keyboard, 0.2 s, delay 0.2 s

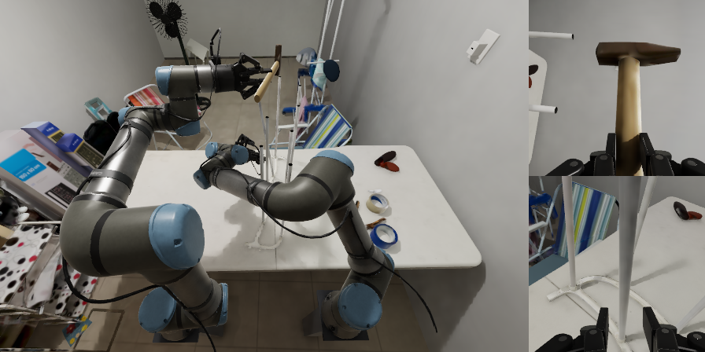R -10 794 765, 71 56 43, 60 -17 -78, 35. L 7 324 672, 95 9 31, 6 -99 11, 24. Camera 970, -1 78 63, 100 1 0

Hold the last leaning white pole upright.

R> d11 w8 L> x24
